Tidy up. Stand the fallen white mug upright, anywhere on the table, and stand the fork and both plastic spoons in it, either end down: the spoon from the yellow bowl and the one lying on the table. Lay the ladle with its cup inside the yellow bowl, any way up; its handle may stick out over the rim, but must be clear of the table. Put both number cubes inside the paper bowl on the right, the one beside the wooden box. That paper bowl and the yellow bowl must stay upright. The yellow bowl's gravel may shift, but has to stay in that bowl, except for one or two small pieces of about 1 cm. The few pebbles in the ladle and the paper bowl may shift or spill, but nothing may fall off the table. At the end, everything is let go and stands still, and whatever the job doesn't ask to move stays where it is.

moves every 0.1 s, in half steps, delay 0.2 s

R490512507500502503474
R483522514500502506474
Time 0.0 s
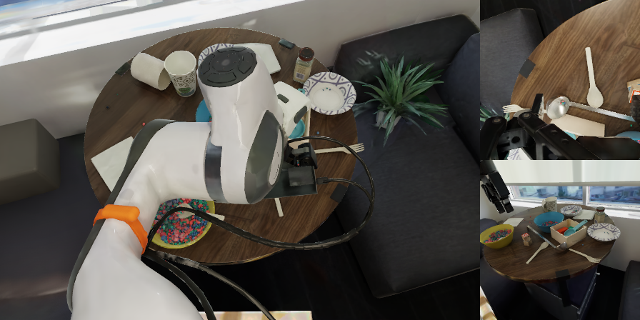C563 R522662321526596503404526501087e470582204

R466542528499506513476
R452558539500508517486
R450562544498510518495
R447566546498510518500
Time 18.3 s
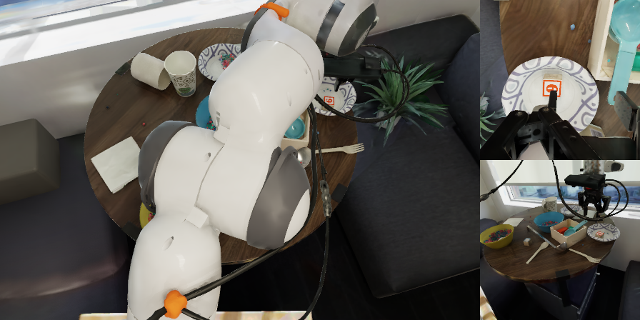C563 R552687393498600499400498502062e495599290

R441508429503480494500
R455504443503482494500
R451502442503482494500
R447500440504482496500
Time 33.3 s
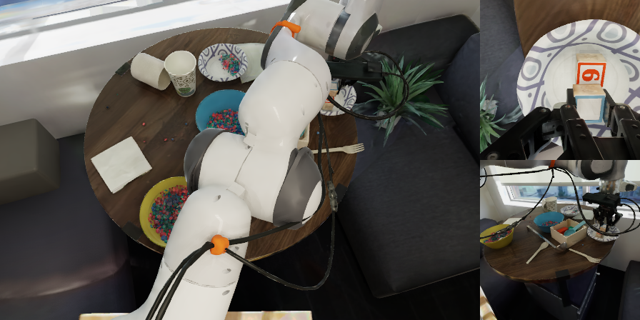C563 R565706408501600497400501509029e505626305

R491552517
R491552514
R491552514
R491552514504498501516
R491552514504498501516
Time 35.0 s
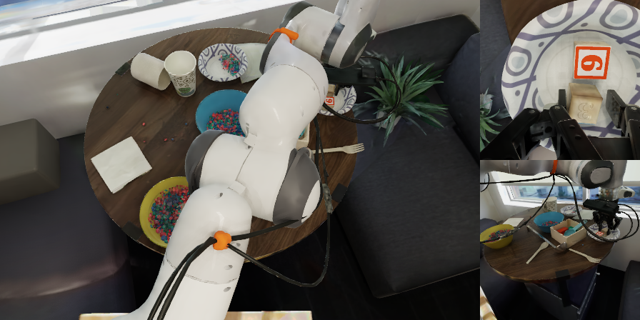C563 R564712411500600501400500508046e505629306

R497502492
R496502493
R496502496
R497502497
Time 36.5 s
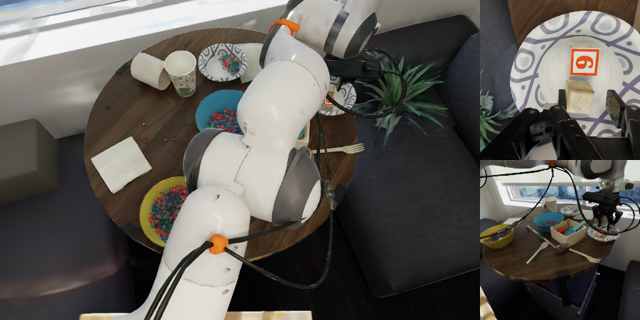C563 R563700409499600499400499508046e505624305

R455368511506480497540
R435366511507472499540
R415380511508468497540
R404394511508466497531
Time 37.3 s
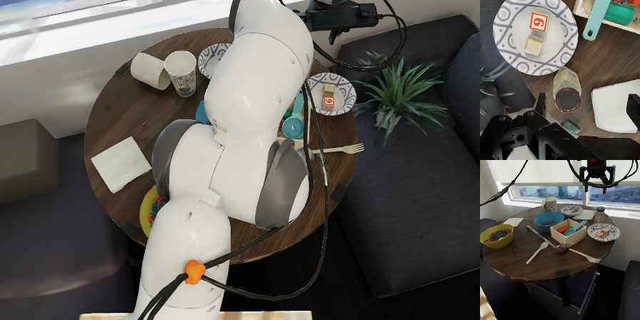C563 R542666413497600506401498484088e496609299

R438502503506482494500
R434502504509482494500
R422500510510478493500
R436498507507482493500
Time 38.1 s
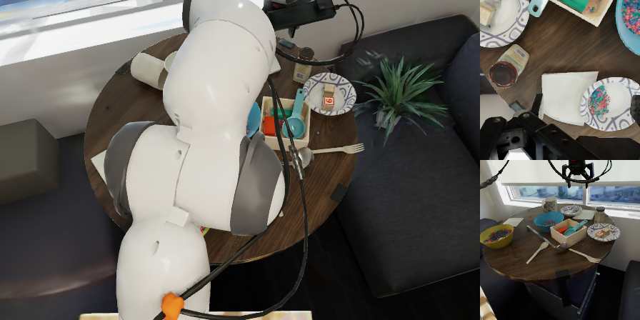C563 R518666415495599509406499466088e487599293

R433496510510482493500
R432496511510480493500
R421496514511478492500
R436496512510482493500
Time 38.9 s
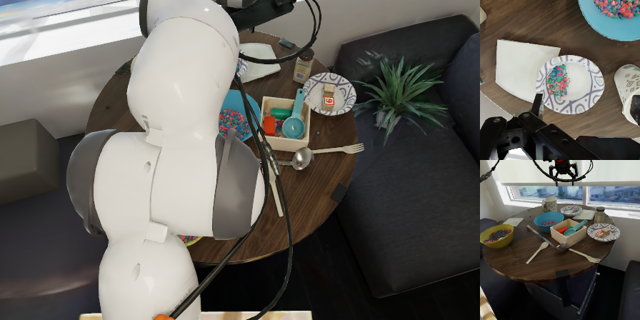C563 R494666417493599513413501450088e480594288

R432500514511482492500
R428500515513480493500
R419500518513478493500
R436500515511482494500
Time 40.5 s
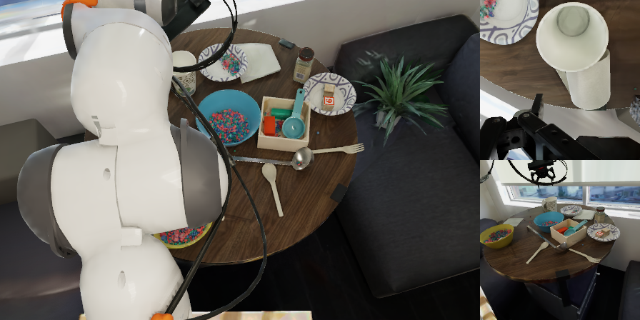C563 R447674420488597521438509422088e470593288

R457564528513480496500
R465552527513484496500
R470538527511486497500
R473528527511488497500
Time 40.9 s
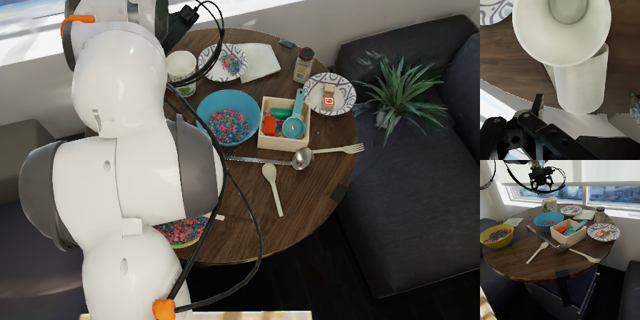C563 R440685421487597522446511417088e469595290

R477522525510490499500
R479518524510492499500
R482518524510492499500
R482516524510492499500
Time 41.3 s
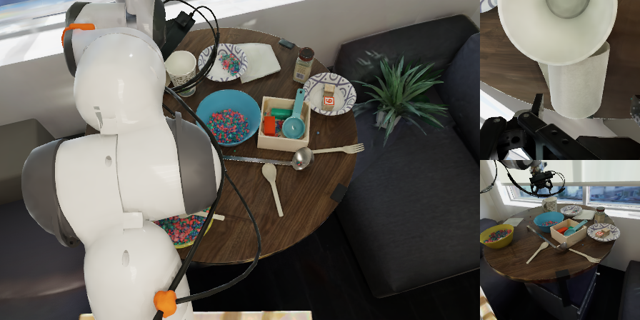C563 R437689421486596522449512415088e468597292

R482516524510492499500
R480516525510494499500
R482512524510494499500
R486506523510496499500
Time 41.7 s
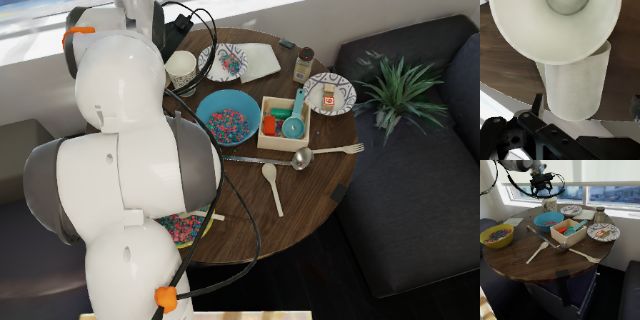C563 R436692421485596523451513414088e468597292

R489502523510496499500
R491500523508496497500
R491500523507498499500
R490500521507498499500
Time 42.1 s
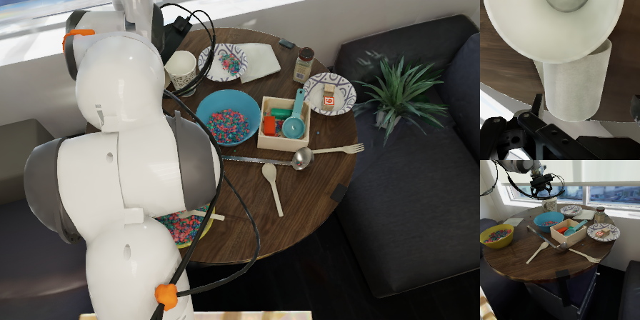C563 R435693421485596523452514413088e468598293

R491500520507498499500
R496500516
R500500511
R501498507
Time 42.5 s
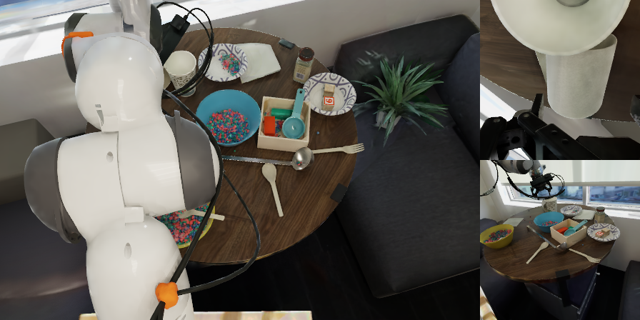C563 R434693423486595526454517413088e468598293

R503496506
R501496504
hold
hold
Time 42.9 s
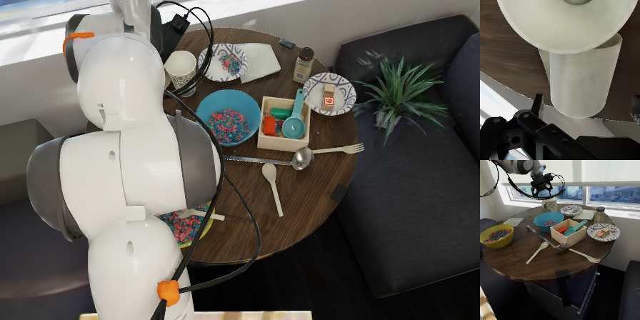C563 R434692424486595527454518413088e468599294

hold
hold
hold
hold
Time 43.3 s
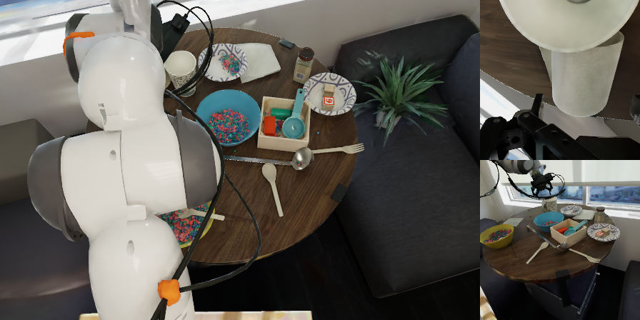C563 R434693424486595527453517413088e468599294

hold
R499510501
R497520503
R494542508499502501500
R491560514
R489564520
R487564524503504500500
R486556525
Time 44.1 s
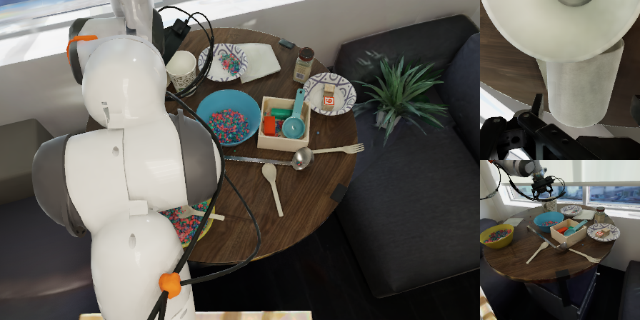C563 R434699424485596525453515413088e468602297

R486548525
R487536521
R490530521
R491518517
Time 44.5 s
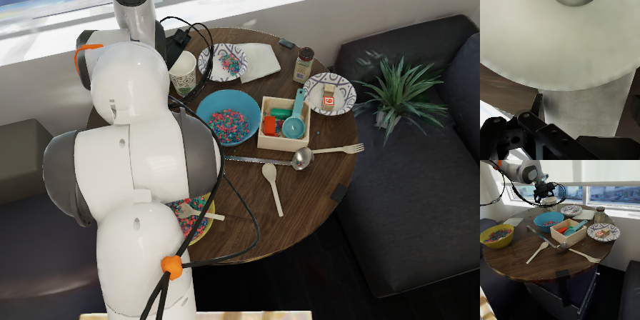C563 R432708427486596525451515414088e467606300

R494510514
R494504511
R496500510
R496498507
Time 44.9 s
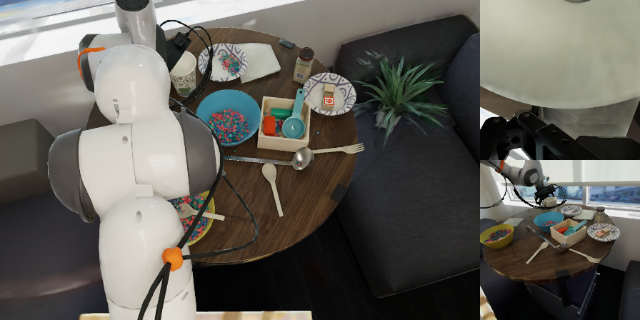C563 R432710428485596525451515414088e467608302

R497500506
R500502503501500499460
R504502501501500499460
R504502501500500500460
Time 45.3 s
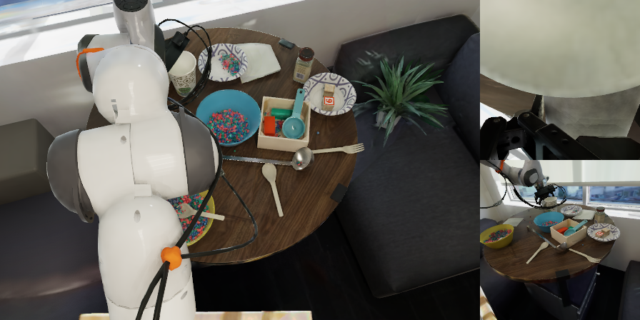C563 R431710429486595526451517414085e466608302

R503502500500500500460
R501502499500500500460
R501502499500500500460
hold
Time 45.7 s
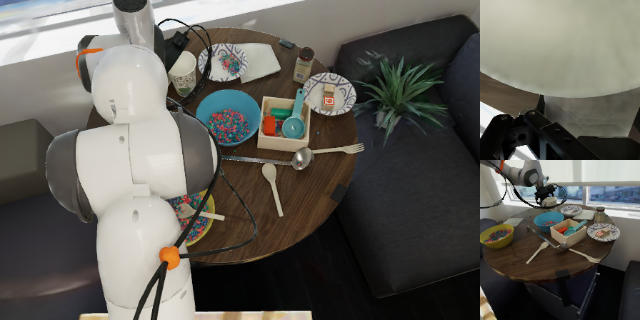C563 R431710429486595527451517414080e466609302

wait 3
R499494499
R497486500
R493466501
R490448504
R486430506
R484420501
R487426496
R490436490
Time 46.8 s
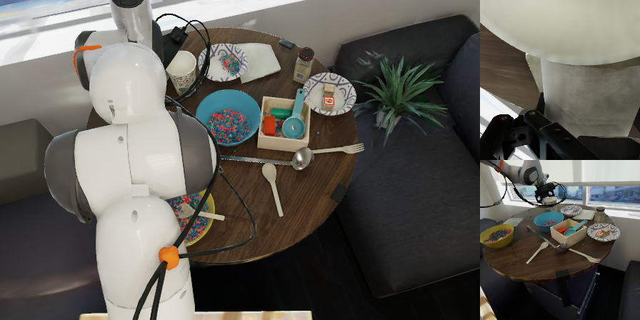C563 R430705432485595529451519415080e466608302

R496456487493500499490
R500470486493500499490
R501478484493500499490
R501482484
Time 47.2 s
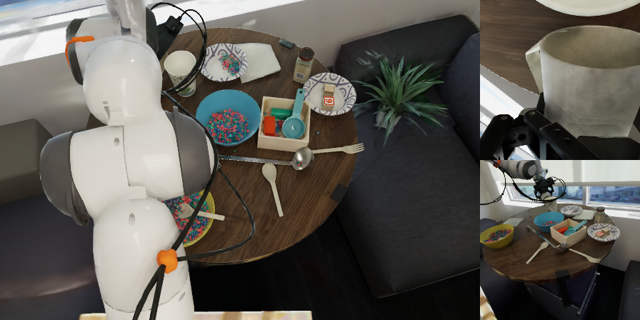C563 R428699432485595529452519415080e465607301

R501482484
R501482487
R500484492
R500490494
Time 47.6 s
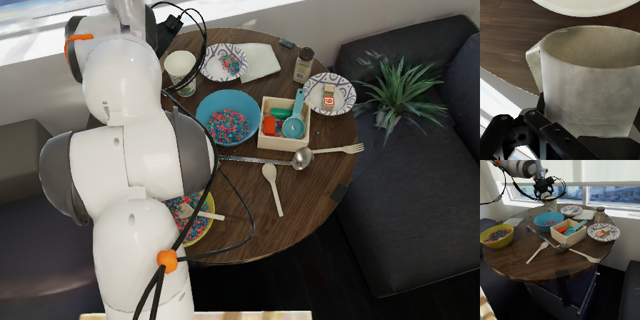C563 R429698431486595527452517414080e465607301

R499496496
hold
R499506499
R499506499
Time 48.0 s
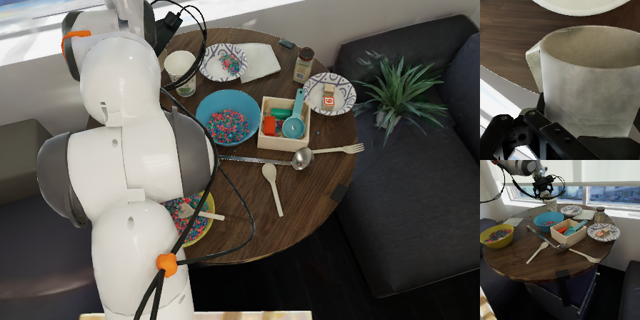C563 R429696430486595526451517414080e465606300

R499506499
R499506499
R499504499
R500504500
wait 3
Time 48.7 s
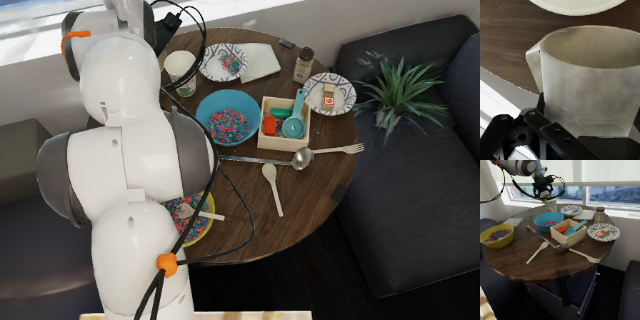C563 R428697430486596526452516414080e465605300

hold
R500486503
R500472503
R501444501501498496490
R501416499501496490490
R501400493497494477490
R501394487496492467490
R499396484495488458490
R499404484495488452490
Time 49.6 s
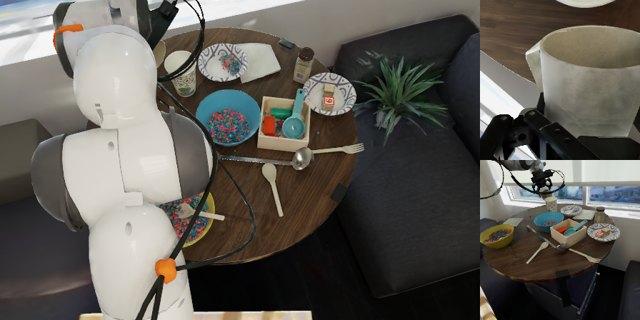C563 R429686429493596526456520413080e464604298

R500410486495488449490
R500414489495488449490
R500430483495486449490
R497448477495486449490
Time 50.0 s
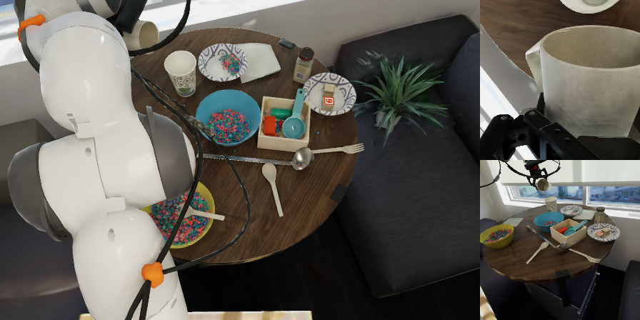C563 R429672425516596523468527409080e458603296

R495476463495484449490
R492496449495484449490
R492512438493484448490
R495520424490486448490
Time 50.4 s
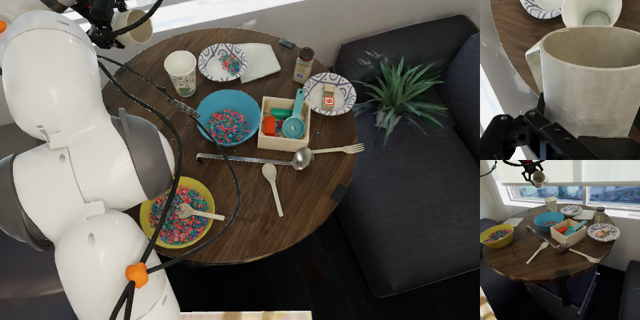C563 R429666420538589523483532407080e452603293

R499524414488488448490
R502524408486490449490
R505528411485492448490
R505532414483492449490
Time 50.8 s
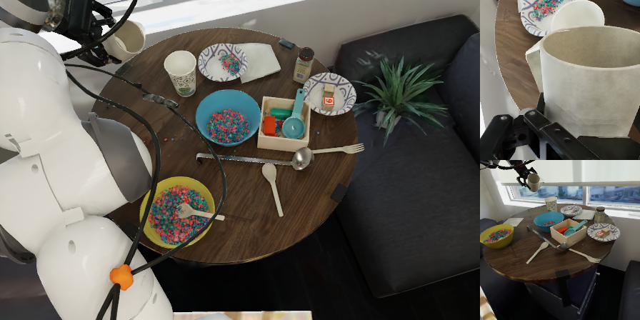C563 R427671410559577523498530405080e445603290

R506546429483494449490
R506558446483494449490
R506574466483494449490
R503584477483494446490
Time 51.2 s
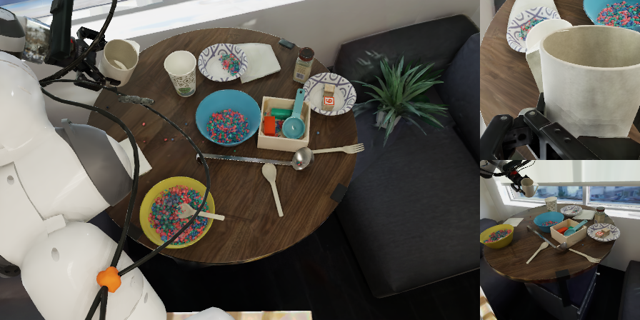C563 R427677398576562520508521403080e439605289

R501588484483494446490
R497584489482494448490
R493556499487496462490
R490544501489498469490
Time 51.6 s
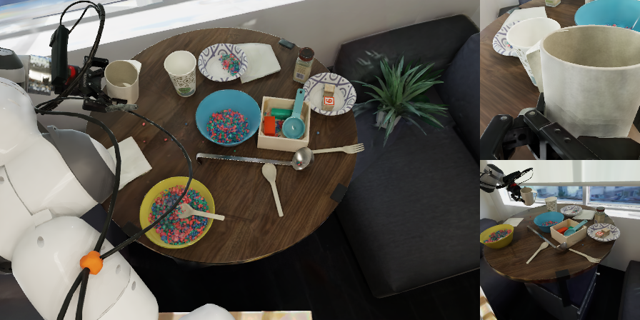C563 R429691394589542519516510402080e432613291

R490532504489498474490
R490526504489498477490
R490526504490498482490
R490524504492500486490
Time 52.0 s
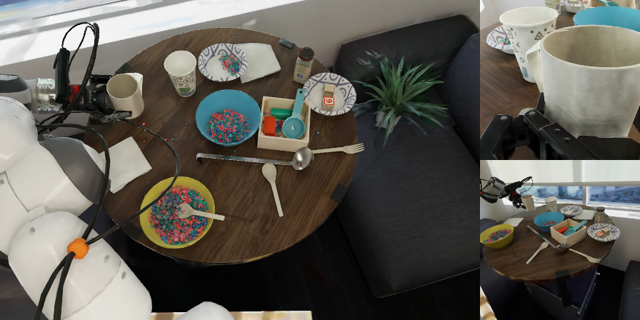C563 R429699393593531519518505402080e426623293

R490518504493500490490
R491514506494500491490
R491506506494500494490
R490504504494500494490
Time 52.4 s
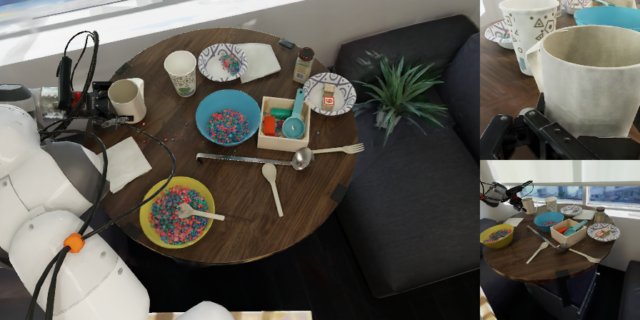C563 R429704393594527519519503402080e425627294

R490506504494500494490
R490510504496500496490
R490508504496500496490
R490506504496500496490
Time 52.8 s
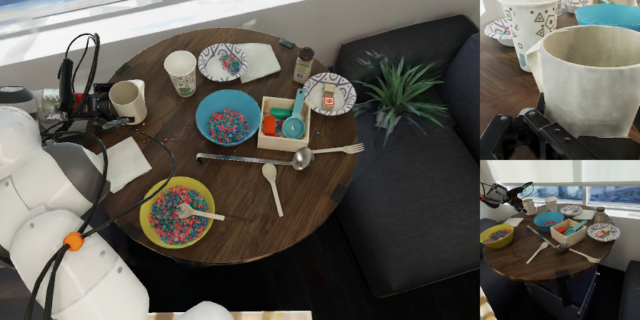C563 R429705393594527519519502402080e424629295

R490502504
R490500504
R490498504
R490496504
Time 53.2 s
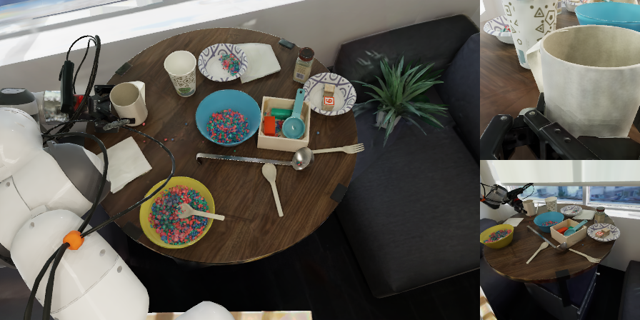C563 R429706393595527519519502402080e424630295

R492496503496502496514
R494498500497502497508
R497502497497502500507
R499504496
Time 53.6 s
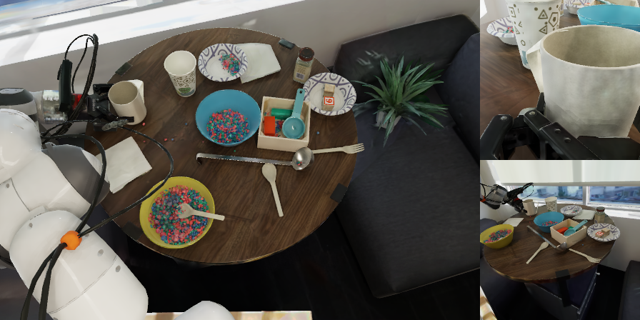C563 R428705394595525519520501402084e423631295

R501504496
R503504494
R503502497
R503502497
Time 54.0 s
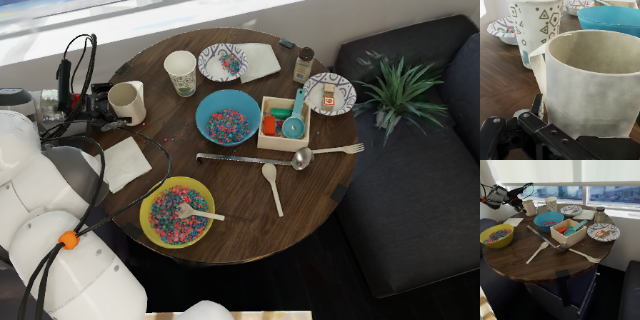C563 R427706394595525519519500402088e423633295

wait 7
R494494497
R484486496
R466470491
R446452488
R428436484
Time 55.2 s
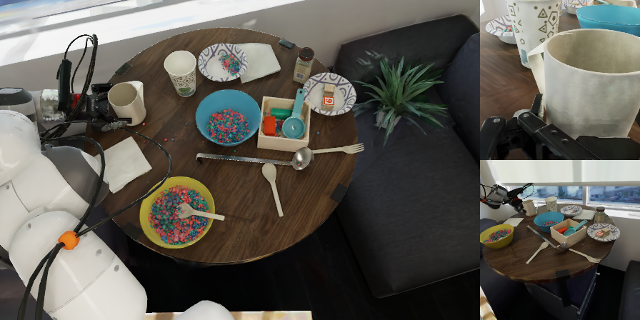C563 R427705394595525518519500402088e422632294

R418428483
R422420481
R429414483
R456404476500504511500
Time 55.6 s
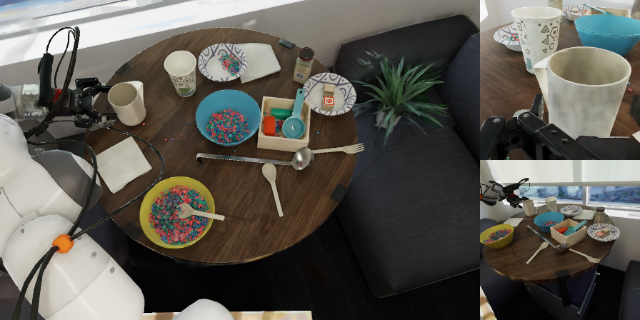C563 R417695391595525519519501402088e420632292

R480394469501506518500
R519386453503508531468
R546378438503508540468
R567400425503508542470
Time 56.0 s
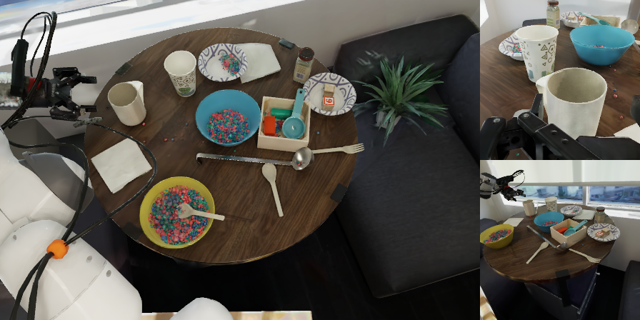C563 R412681389594531517517503402085e421625289

R575428420505506542480
R577456418507504538489
R577482413508502534500
R578498411510502533500
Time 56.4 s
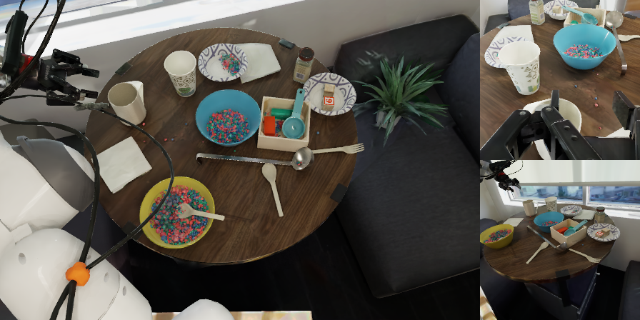C563 R421666381587548511510506401055e432605282

R578506408510502533500
R561508425508500525500
R563504427510502527500
R563504427510502530500
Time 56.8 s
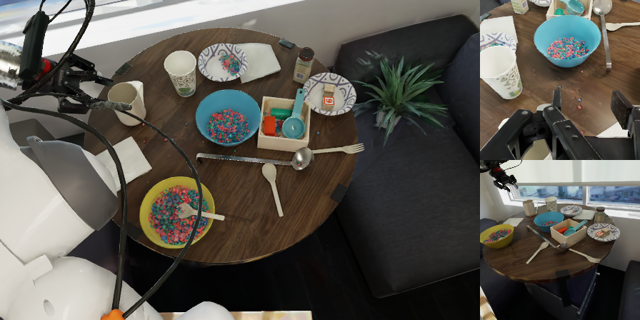C563 R431664371579560510506509401055e445590272

R568502421510504533500
R557500435510502527500
R560500432510502527500
R561502428511504528500
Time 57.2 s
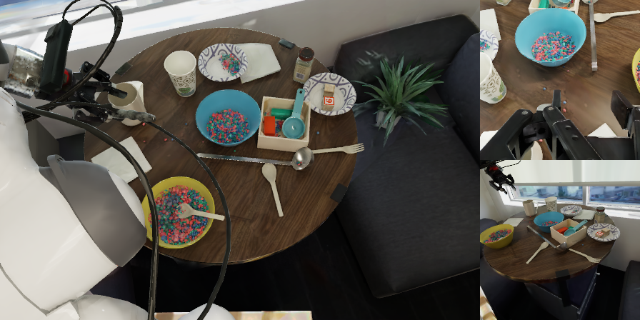C563 R440664362572569509502511401055e456581262

R568504424508506531500
R557504438508504525500
R560502435508506528500
R561504434507506530500
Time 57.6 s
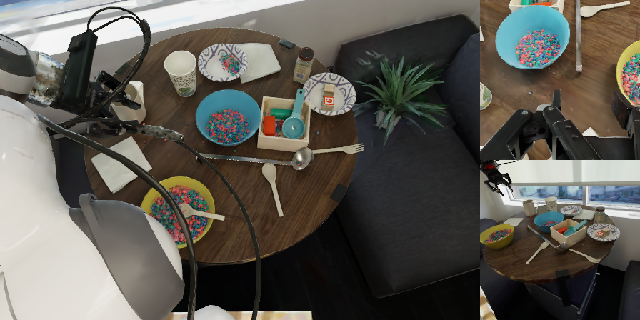C563 R448663353563577508497512401055e466577250

R567506428506506531500
R555504442506504525500
R555504439504502527500
R557504435503504528500
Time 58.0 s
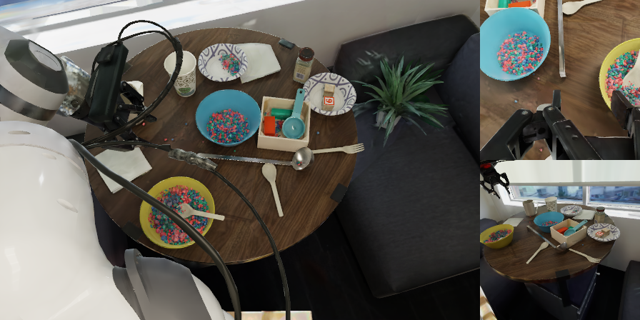C563 R457663345554584505490513401055e476575239

R564506431503504531500
R554506444504502527500
R554506441506502528500
R554506438504504530500
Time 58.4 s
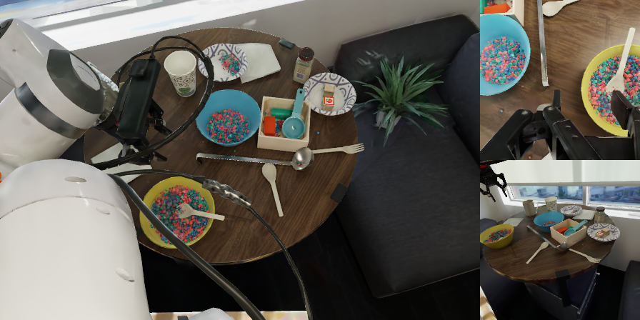C563 R466663336544590502484511402055e485576227

R561508431504506533500
R548508446504504527500
R548520446506504528500
R547532445506504528500
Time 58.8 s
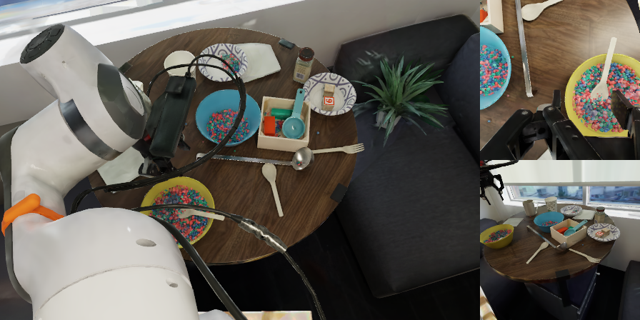C563 R475663327532595500477507403055e492580216

R551542444506506531500
R548552446506506531500
R540556455506506531500
R527554465507504527500
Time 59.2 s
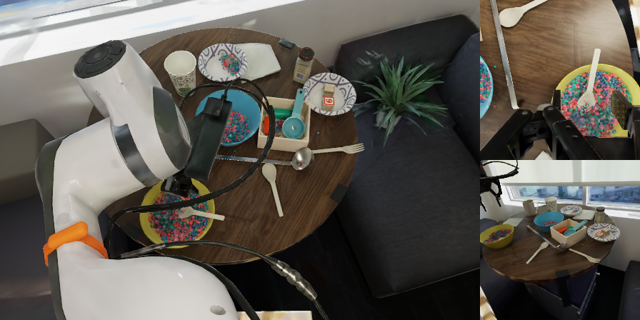C563 R483668320520598498472504404055e498585205

R519548473506502523500
R513540479506502517500
R507528487506500511500
R506522492506500511500
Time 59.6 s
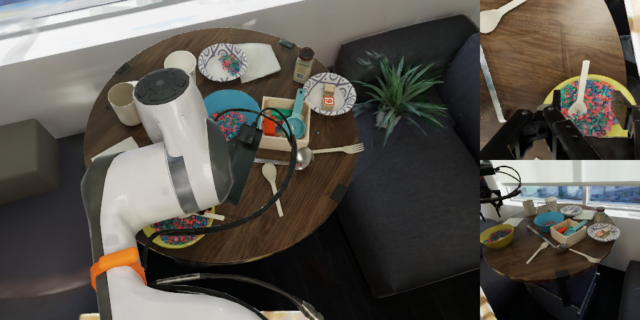C563 R487675314509600497468500405055e501589199

R506520494507500510500
R507520493506500509500
R507520493506500509500
R507520493506500509500
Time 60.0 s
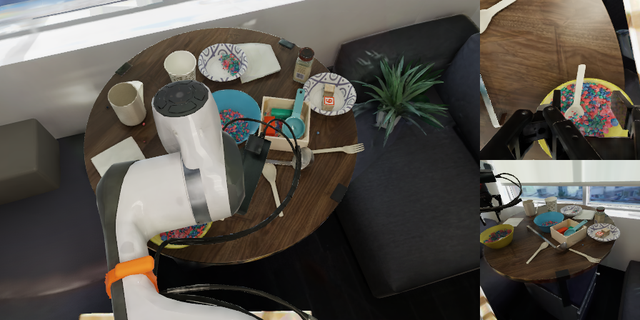C563 R488677313505600497467499406055e502591196

R509520494506498509500
R507516496506498509500
R504512499506498506500
R501508501507498504500
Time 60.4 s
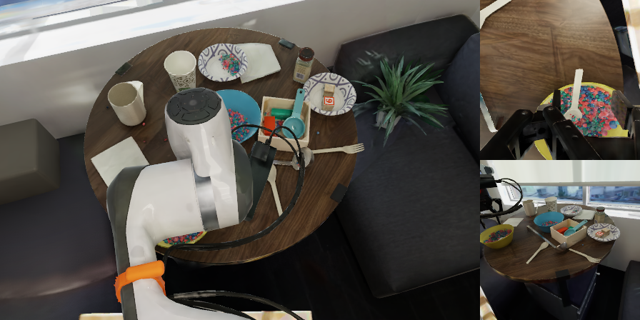C563 R489680311502600497466498406055e502592195

R500506503506498503500
R500504503506498503500
R501504504506498503500
R501504501
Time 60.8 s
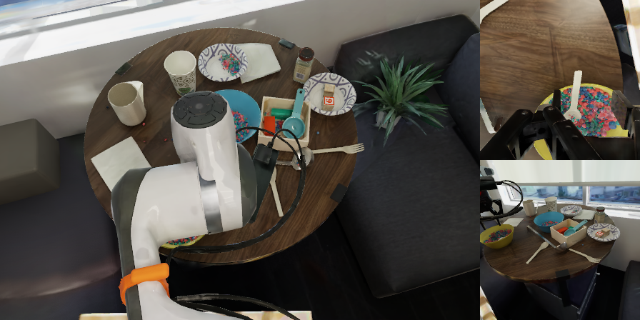C563 R489680311501600498466498406055e502592194

hold
hold
hold
hold
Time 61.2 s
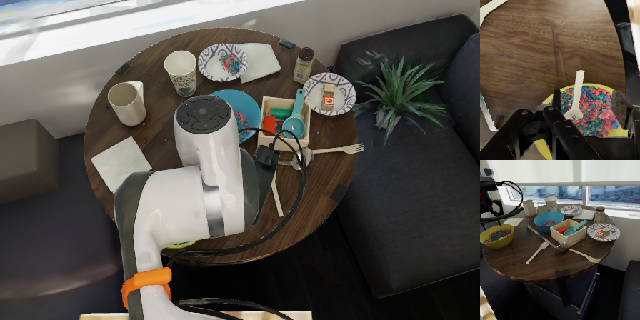C563 R490680311500600500467500406055e502593193

hold
hold
hold
R501510501499500499480
R500522503499500499480
